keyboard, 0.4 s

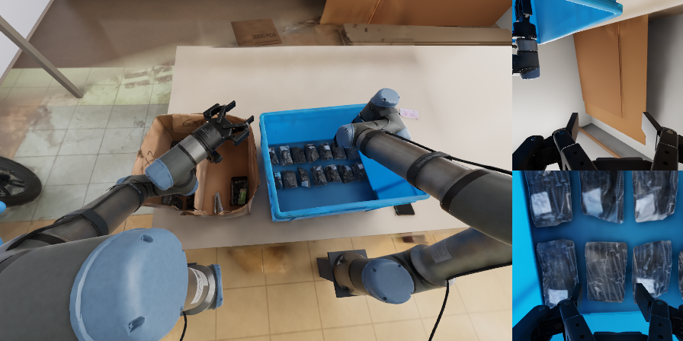R 454 762 466, 0 100 0, -100 0 -8, 63. L -20 454 391, 69 0 72, -72 0 69, 75. Camera 831, 4 92 39, 100 -4 0

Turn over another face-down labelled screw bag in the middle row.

R> d1 f27 s3 x1 L> x1
